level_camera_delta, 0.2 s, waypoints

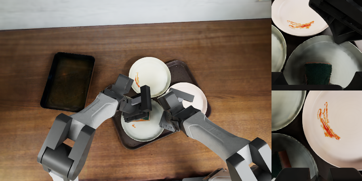R 125 901 197, -7 95 31, 95 16 -28, 5. L 16 906 249, 65 76 0, 6 -5 -100, 42. Camera 926, 1 93 36, 100 -1 0

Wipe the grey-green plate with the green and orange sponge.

R499499501501500501495 L500491500501498501458
